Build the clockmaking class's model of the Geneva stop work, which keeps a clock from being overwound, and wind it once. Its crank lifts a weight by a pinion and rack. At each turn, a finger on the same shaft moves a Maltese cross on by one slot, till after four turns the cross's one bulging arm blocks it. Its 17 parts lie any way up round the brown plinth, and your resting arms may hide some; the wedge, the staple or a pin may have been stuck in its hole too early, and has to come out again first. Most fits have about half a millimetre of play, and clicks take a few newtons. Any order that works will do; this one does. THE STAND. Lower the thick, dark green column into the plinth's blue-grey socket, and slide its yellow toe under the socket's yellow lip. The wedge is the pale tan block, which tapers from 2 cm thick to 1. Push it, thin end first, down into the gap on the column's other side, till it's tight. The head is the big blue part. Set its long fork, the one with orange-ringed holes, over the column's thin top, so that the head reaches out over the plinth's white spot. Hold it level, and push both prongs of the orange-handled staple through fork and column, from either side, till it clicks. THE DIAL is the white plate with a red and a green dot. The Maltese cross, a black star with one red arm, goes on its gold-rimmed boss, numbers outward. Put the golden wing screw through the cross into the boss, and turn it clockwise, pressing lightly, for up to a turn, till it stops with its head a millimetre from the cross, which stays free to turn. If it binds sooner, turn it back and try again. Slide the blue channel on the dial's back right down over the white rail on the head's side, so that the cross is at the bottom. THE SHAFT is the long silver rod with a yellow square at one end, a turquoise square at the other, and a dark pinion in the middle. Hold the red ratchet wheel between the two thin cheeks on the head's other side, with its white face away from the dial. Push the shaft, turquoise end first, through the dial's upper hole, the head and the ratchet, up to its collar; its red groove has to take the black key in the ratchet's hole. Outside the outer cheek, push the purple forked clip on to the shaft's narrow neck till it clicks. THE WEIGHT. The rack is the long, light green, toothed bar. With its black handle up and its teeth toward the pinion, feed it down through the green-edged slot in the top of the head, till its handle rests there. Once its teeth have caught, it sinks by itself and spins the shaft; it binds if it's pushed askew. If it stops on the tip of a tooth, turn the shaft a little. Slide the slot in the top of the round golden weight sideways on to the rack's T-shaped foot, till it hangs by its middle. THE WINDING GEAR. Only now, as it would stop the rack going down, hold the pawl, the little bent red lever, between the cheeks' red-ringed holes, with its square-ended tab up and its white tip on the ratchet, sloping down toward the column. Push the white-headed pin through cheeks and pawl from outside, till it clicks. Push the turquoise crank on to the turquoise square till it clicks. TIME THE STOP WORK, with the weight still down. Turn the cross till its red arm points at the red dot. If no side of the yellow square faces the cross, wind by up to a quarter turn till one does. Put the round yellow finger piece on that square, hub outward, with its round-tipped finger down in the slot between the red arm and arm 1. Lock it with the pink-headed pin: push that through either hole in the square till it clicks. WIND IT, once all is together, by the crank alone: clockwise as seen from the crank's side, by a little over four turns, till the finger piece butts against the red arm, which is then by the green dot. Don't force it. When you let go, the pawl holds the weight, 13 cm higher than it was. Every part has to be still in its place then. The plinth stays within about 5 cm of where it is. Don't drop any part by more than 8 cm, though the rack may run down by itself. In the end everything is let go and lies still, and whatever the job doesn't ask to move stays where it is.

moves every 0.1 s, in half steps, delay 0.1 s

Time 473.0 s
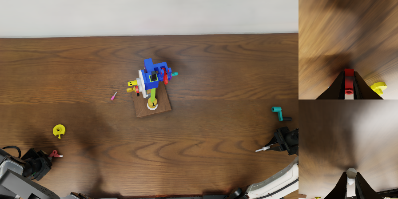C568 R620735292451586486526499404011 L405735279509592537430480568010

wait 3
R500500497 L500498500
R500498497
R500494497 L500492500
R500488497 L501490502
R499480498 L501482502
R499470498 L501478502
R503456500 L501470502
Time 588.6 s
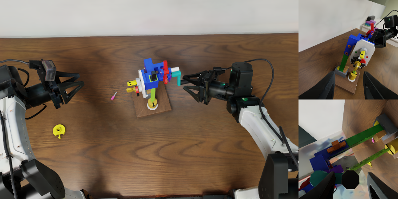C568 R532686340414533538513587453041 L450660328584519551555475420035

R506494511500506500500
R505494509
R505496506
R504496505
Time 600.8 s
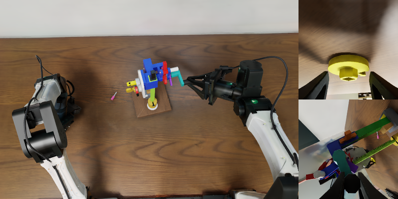C568 R534675336415534541512587452016 L408733305473587458585501447050

L500498500500498500460
L500498500500498500460
L498498501500498500471
L500498503501498502480
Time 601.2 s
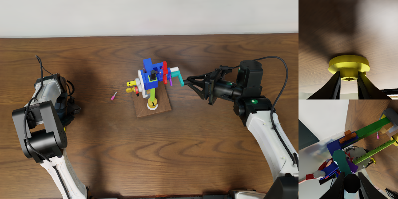C568 R534675336415534541512587452016 L408733305473587458585501447020

L498500504503498500480
L500500503503498500480
L498498501
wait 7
L503498503
L503496503
L503492503
L503488503
L501480504
L501472504
L501458504
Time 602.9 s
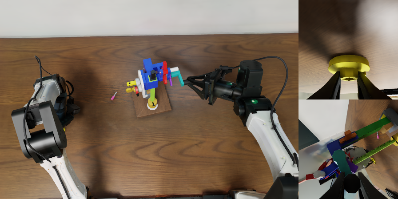C568 R534675336415534541512587452016 L407733305473586458585501448020

L498446507
L519440526518506490490
L540440545533508478490
L565448561548514464490
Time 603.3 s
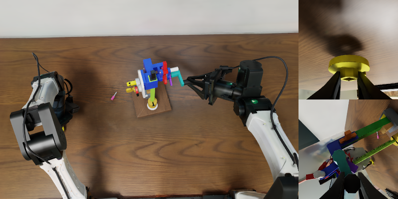C568 R534675336415534541512587452016 L409727306476589461585500448020

L580460572557520456490
L594468568556530452490
L606472560553536448490
L609464558553542451490
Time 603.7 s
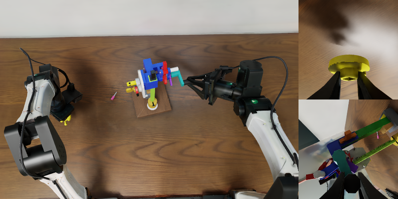C568 R534675336415534541512587452016 L417722317490599491582503443020

L611454557556544452490
L613444552557548456490
L612438548560550459490
L613430540559552462490
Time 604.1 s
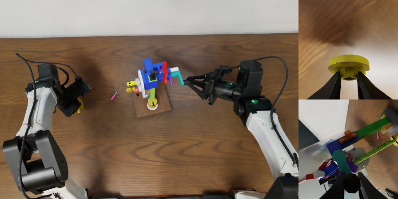C568 R534675336415534541512587452016 L431715329513596527569510429020

L613424531559554465490
L613418521559556467490
L614414513560556469490
L612412501561558473490
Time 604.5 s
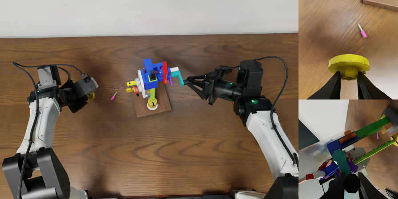C568 R534675336415534541512587452016 L443705336532582548556525421020

L612410491559558475490
L612408478559560477490
L612408470559560480490
L611412458557560482490
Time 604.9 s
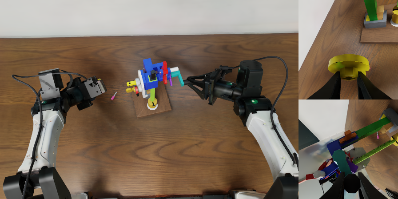C568 R534675336415534541512587452016 L457691338552559562540547421020

L608418453554558484490
L591442454540546488490
L576462461525534490490
L550482472512522493490
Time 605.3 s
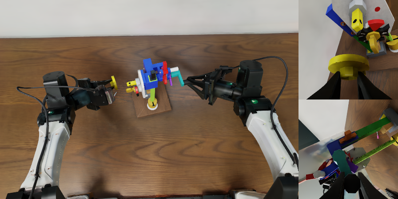C568 R534675336415534541512587452016 L472678334571537560524568431020

L532492479505514496490
L519496482502510496490
L517496483503508497490
L516496485503508497490
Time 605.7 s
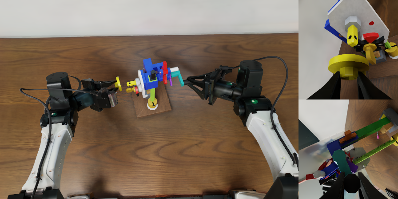C568 R534675336415534541512587452016 L474678333573535559523569431020

L515496487503508497490
L512494490502506499490
L509498492
L505500496
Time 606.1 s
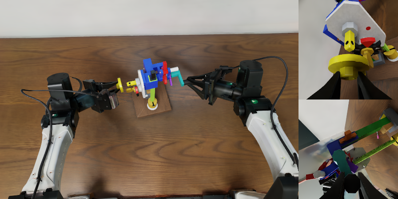C568 R534675336415534541512587452016 L475677332575534557522569431020

L502502496
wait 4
L501500502501500502490
L504498502
L504498502504502502490
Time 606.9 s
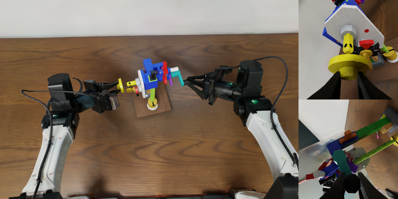C568 R534675336415534541512587452016 L476677331575534556521569431020

L505496503
L505496503
L507496505
L506496508
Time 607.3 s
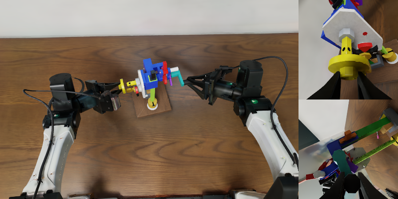C568 R534675336415534541512587452016 L477677331576534556520570431020

L506496508
L502498509
L496498508
L495500507
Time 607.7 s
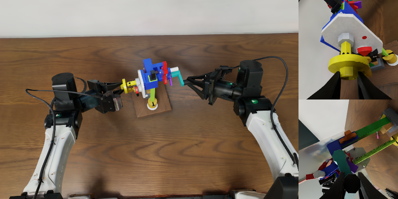C568 R534675336415534541512587452016 L479677331577533555518571432020

L495498507
L495498507
L495498507
L497498505
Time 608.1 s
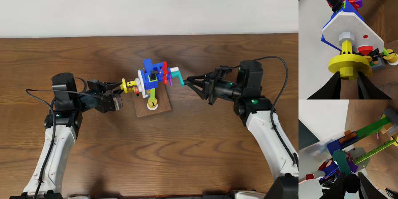C568 R534675336415534541512587452016 L478677332576533556519571432020

hold
hold
hold
hold
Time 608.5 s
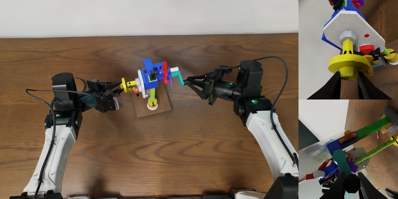C568 R534675336415534541512587452016 L478677332575533557520571432020

L501498502
L504498502
L507498502
L510500502
L510500502
L510502502
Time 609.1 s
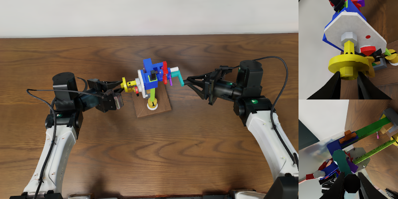C568 R534675336415534541512587452016 L479676332575533557520571432020

L508502504
L510502502
L508502504
L508502504
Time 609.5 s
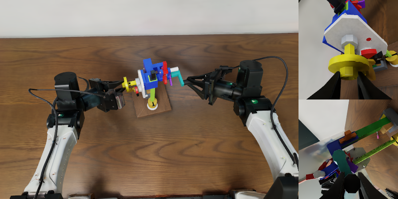C568 R534675336415534541512587452016 L480676332575533557520571433020

L508502504
L511502504
L508502504
L507502502
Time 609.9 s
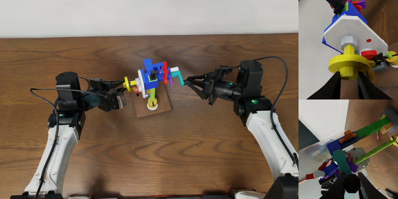C568 R534675336415534541512587452016 L481676333575533557520571432021

L505502503
L505502503
L504502502
L504502502
L504502502
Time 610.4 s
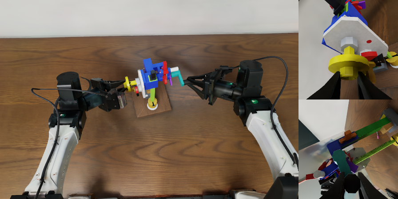C568 R534675336415534541512587452016 L481676333575533557520571432021

hold
hold
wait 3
L504500502504500502490
L508500504507500502490
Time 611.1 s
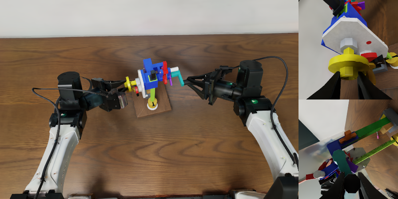C568 R534675336415534541512587452016 L482676333575533557520571432021

L510500502508498504490
L511502501508498504490
L507504499505498503490
L503504497
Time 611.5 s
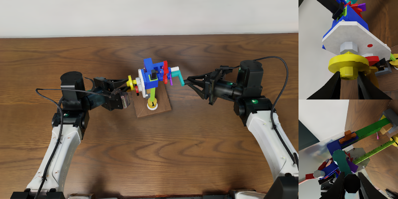C568 R534675337416534542511587452016 L484676334575532558518574435021

L500504497
L499504496
L499504496
L499504496
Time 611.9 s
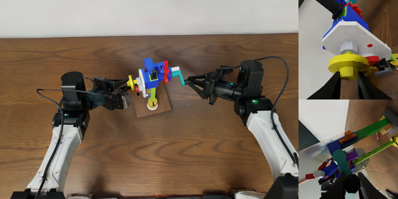C568 R534675337416534542511587452016 L484676334575531558518575436021

L499504496
L497502497
hold
hold
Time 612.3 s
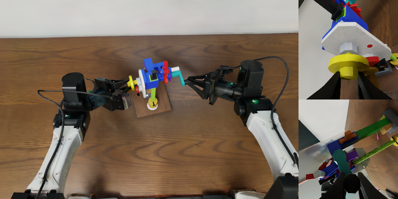C568 R534675337415534541511587452016 L484676334575531558518575436021

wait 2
L501502502497498500490
L504500502
L508500504496498501490
L511500504
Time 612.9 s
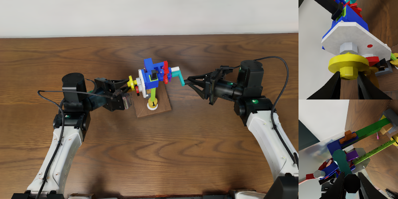C568 R534675337415534541511587452016 L484676334574532559518575436021

L514500504
L515500506
L518500506
L518500506
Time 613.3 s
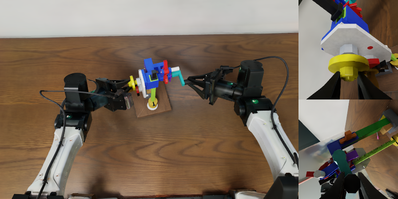C568 R534675337415534541511587452016 L485676334573533560519575436021

L518498506496504498490
L519498505497506497490
L521496504497508497490
L524496501497508497490
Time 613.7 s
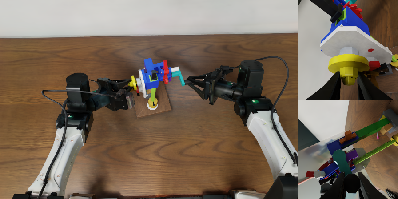C568 R534675337415534541511587452016 L486676334573533560519575436021

L526496500499510496490
L527496498498512494490
L529496497498512494490
L529494497498514494490
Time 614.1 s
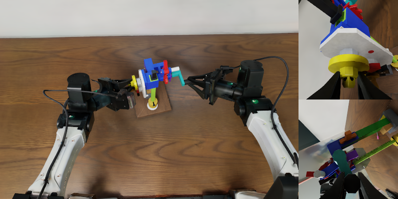C568 R534675337415534541511587452016 L487676334573533560519575436021

L522496498498512494490
L516496500497510497490
L511498501497508497490
L510498502497506497490
L505498503497506497490
L502500506
L504498505
L504498505
L504498505497504497490
L505498503497504497490
L504500505497504497490
L504498505
L503498503
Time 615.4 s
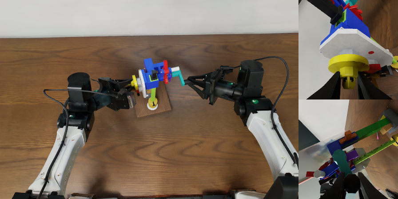C568 R534675337415534541511587452016 L487676334574533559519574436021

hold
hold
hold
L500498503500500500526
L500498503500500500526
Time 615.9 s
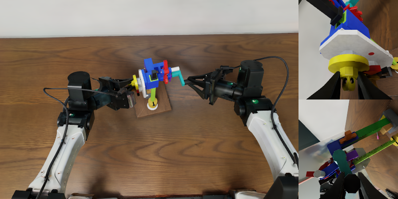C568 R534675337415534541511587452016 L487676334574533558519573435025

L501498502500500500520
L500496500
L500496500
L500496500
hold
L500496500
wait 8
L497496500501500502493
L496496498501500502494
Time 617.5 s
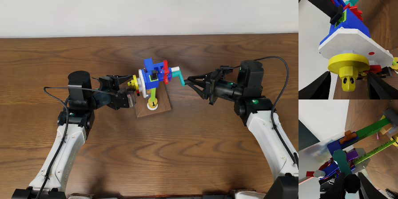C568 R534675337415534541511587452016 L487676335574533558519573434044

L493496495
L491498492
L489494486
L482490484
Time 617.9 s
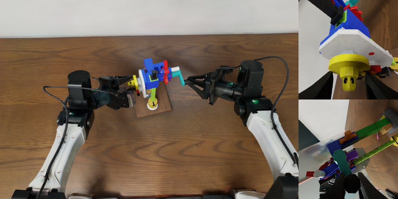C568 R534675337415534541511587452016 L487676334575534558519572434039

L474490480
L471490477
L458500477499496498500
L447512476493494495500
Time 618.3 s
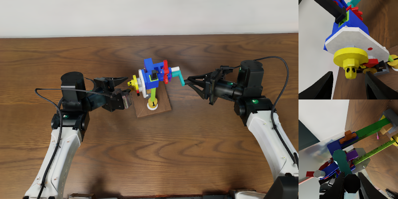C568 R534675337415534541511587452016 L483674332574533558520572434039

L435560494476478486500
L432608509459468479500
L436644516448458471500
L436664519438450465500
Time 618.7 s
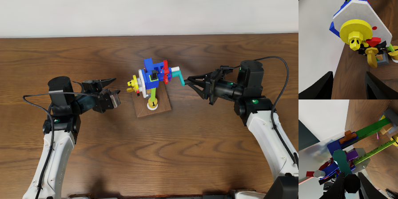C568 R534675337415534541511587452016 L472681334568533565534564432039

L436670511436444462500
L437666505436440459500
L441662497437438458500
L444662489439436457500
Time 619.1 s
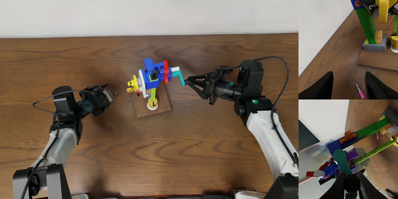C568 R534675337415534541511587452016 L464703338557539573562538431039

L452654482445438458500
L458648477447438458500
L472620482457450466500
L483594486464462475500
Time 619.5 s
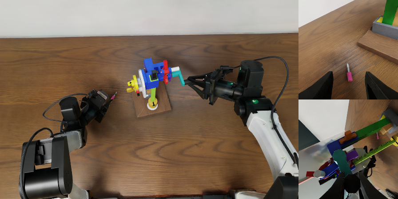C568 R534675337415534541511587452016 L459720338546543578582513444039

L490562488477476485500
L497542484484486493500
L500532482487492497500
L502530480490496500500
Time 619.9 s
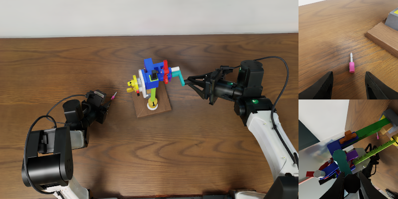C568 R534675337415534541511587452016 L456726338540546579589502454039

L501528479493498501500
L502528480493498501500
L503526482493498501500
L501518489
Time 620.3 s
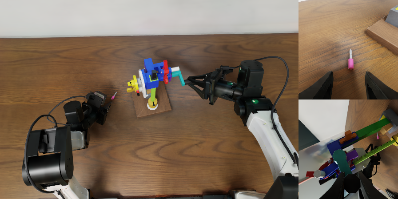C568 R534675337415534541511587452016 L457729337539549578589500455039

L501508494
hold
hold
hold
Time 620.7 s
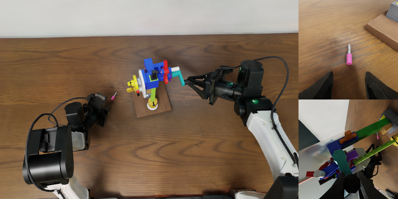C568 R534675337415534541511587452016 L457730336539549578589500455039

hold
L503502503
L505504506
L505506509
L504504515
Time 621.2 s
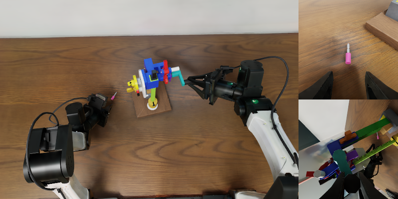C568 R534675337415534541511587452016 L457731336539550577589500455039

L504502517
L503498523
L503494526
L503492529
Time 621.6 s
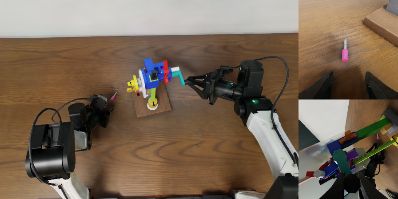C568 R534675337415534541511587452016 L458734336539551576589499455039

L504492530
L503492532
L503492532
L501492530
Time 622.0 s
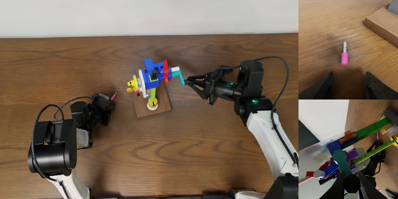C568 R534675337415534541511587452016 L459735338539551576589499455039

L503492529
L504494530
L504494530
L503494529
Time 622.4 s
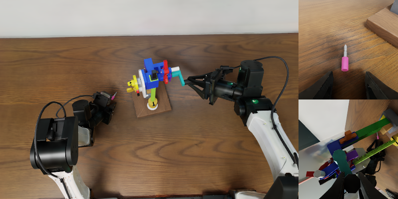C568 R534675337415534541511587452016 L460735340539551577589499455039

L503498526
L503500526
L502500522
L498500517
